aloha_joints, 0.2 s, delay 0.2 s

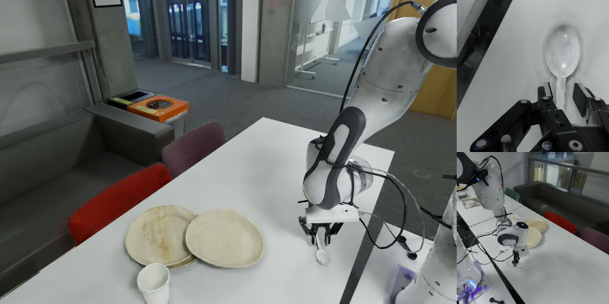R joints 2 9 -14 -163 10 162 34, 292 -77 30, -18 4 -98, 82 56 -13, 32. Camera 131 591 727, 53 -67 -51, -78 -62 0
[0.042, 0.152, -0.245, -2.852, 0.182, 2.830, 0.596, 0.36]

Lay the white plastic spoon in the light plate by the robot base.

[0.010, 0.192, -0.211, -2.850, 0.239, 2.894, 0.534, 0.25]
